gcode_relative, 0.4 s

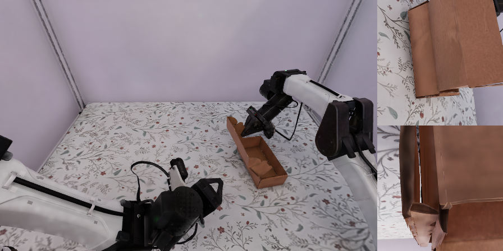R 448 -176 87, -22 67 -71, -96 -28 4, 1. L 195 -45 139, 75 -59 -30, -4 -49 87, 39. Camera -91 8 578, 77 2 -64, 2 -100 -2

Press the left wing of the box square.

T1 G91 G1 X-0.3 Y-0.7 Z1.1 A0.1 B-0.2 C0.0 S0.0
T2 G91 G1 X0.0 Y0.0 Z0.0 A0.0 B0.0 C0.0 S38.5
